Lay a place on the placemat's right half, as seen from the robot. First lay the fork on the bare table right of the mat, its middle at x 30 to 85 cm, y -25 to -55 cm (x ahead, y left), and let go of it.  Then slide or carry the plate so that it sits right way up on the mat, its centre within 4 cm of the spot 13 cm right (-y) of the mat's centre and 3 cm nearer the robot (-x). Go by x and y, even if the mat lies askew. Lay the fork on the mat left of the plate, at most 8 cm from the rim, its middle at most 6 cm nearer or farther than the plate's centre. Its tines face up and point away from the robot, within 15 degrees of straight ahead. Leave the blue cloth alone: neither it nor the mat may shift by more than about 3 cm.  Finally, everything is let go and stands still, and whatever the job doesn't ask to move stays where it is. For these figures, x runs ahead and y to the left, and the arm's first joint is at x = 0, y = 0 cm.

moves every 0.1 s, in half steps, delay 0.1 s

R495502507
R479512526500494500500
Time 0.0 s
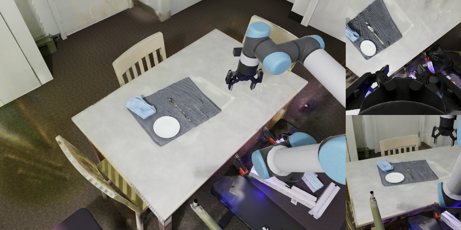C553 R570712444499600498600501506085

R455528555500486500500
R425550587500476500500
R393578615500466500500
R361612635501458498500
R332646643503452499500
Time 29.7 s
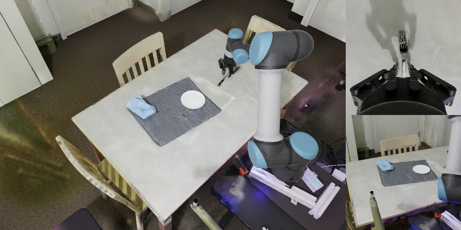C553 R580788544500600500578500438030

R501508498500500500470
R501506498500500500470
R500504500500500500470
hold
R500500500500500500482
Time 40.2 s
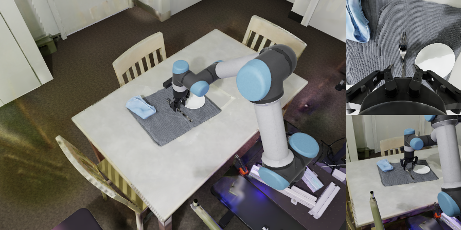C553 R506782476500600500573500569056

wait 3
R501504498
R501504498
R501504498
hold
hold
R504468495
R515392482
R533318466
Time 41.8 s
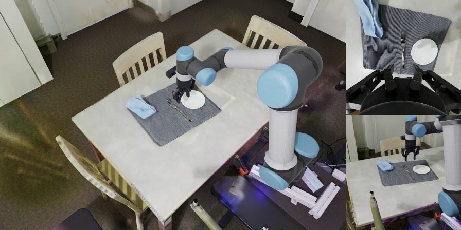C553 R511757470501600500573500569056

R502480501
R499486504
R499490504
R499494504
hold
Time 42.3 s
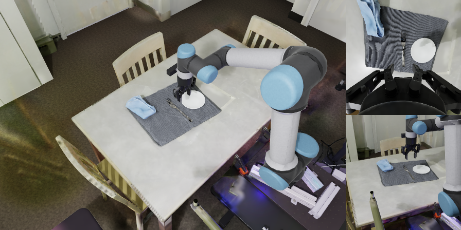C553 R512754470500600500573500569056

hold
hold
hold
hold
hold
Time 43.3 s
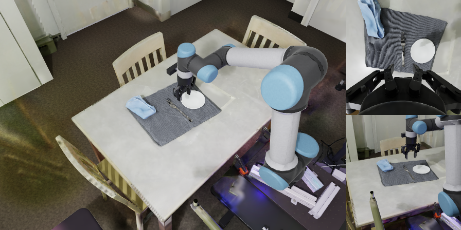C553 R511754471500600500573500569056

hold
hold
hold
hold
hold
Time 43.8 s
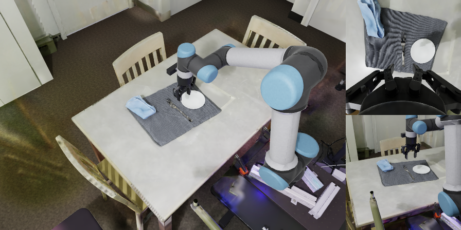C553 R511754471500600500573500569056

done
